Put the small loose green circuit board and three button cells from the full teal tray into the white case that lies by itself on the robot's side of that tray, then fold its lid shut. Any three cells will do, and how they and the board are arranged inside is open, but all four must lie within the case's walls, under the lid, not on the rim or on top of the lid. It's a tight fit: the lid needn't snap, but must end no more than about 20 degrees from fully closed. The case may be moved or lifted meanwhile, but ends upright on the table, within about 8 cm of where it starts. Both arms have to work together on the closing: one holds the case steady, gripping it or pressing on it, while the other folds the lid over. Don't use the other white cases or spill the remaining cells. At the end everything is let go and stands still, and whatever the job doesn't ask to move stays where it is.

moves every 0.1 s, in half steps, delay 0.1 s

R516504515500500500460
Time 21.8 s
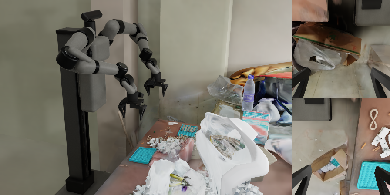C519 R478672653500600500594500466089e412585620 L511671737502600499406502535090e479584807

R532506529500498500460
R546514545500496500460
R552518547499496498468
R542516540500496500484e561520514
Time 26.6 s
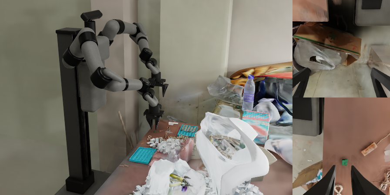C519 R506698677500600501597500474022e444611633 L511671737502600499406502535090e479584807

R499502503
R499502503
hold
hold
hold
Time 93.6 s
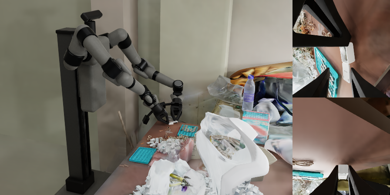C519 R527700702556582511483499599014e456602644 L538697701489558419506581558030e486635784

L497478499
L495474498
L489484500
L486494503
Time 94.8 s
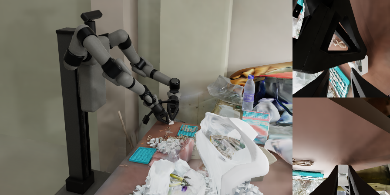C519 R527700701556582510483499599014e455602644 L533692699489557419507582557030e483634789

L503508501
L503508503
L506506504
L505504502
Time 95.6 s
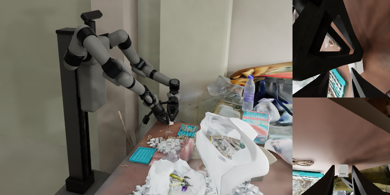C519 R527700701556582510483499599024e455602644 L532694700490558419507581558030e483635789

hold
hold
hold
hold
hold
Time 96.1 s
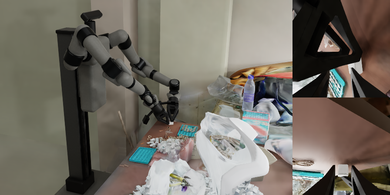C519 R527700701556582510483499599023e455602644 L532694700490558419507581558030e483635789

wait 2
R498498501 L503494503
R498494501 L504484505
R490480497 L510472522
R482464496 L513464536
R480466492 L515474539
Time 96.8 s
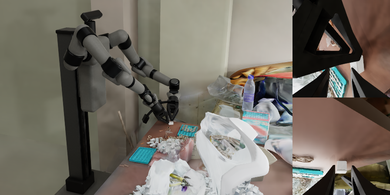C519 R526696702556582512482498598023e455600643 L533692703490557419505582557030e483634790

R486476490 L510478528
R490482491 L504482516
R492484495 L502484512
R492488495 L503484509
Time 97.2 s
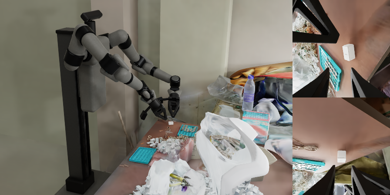C519 R524692701556582511482499598023e453596641 L535691707490558419505581558030e483631793

R490492495 L503484509
R490492495 L503484509
R492490496 L503484509
R494490496 L503484509
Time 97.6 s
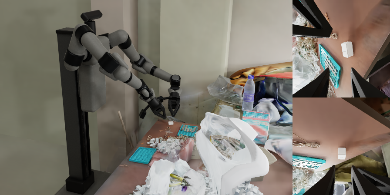C519 R523690701556582511482499598023e452594640 L535690709490558419505581558030e483631794

R495494498 L501484504
R497498497 L502486499
R497500497 L501486497
R497500497 L501488497
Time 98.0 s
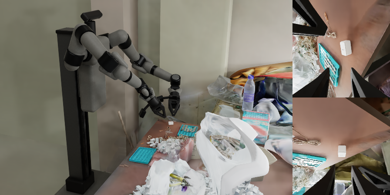C519 R522689701556582511482499598023e452594639 L535690710490558419506581558030e483630795

R497500497 L501488497
R497500497 L501488497
L501490497
L500494500
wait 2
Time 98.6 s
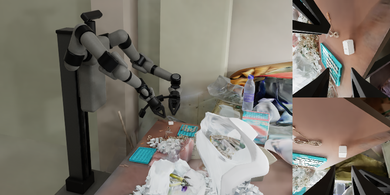C519 R522689700556582511483499598023e452593639 L535689710490558419506582558030e483630795

hold
hold
hold
hold
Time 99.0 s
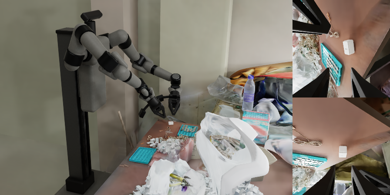C519 R522689700556582510483499598023e452593639 L535688710490558419506582557030e483630795

hold
hold
hold
hold
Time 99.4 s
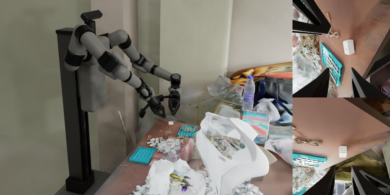C519 R522689700556582510483499598023e452593639 L535688710490558419506582557030e483630795

hold
hold
hold
hold
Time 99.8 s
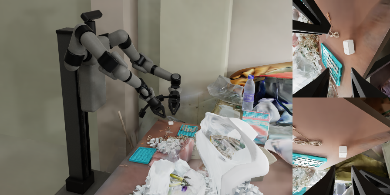C519 R522689700556582510483499598023e452593639 L535688710490558419506582557030e483630795

done
